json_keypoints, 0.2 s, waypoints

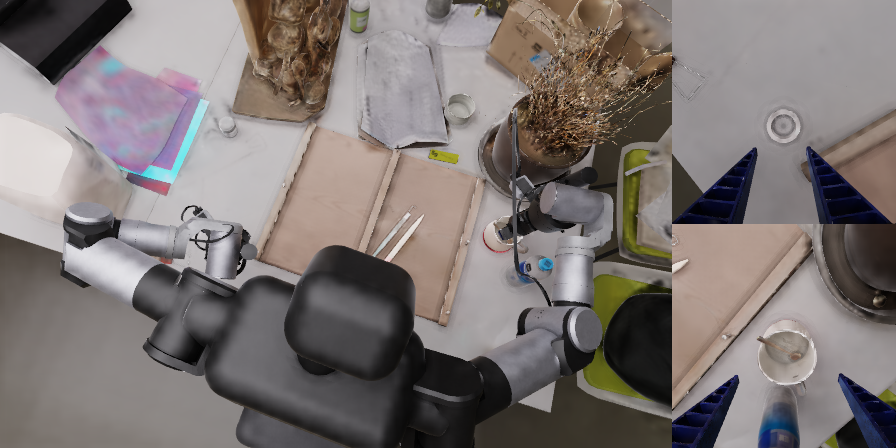R 476 -366 144, 14 13 -98, 70 -71 0, 102. L 179 336 76, 18 28 -94, 86 -51 1, 50. Camera 15 -22 1318, 25 8 -96, 33 -94 0
{"right": {"points": [459.5, -381.6, 261.9, 433.0, -322.4, 143.9, 518.9, -409.0, 144.2]}, "left": {"points": [157.8, 303.0, 189.1, 209.6, 318.1, 76.3, 149.0, 354.0, 75.3]}}

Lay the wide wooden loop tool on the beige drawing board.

{"right": {"points": [460.2, -381.1, 261.7, 432.4, -321.9, 143.7, 519.3, -409.3, 143.7]}, "left": {"points": [149.1, 331.5, 189.2, 199.6, 351.6, 76.4, 135.3, 381.7, 75.4]}}
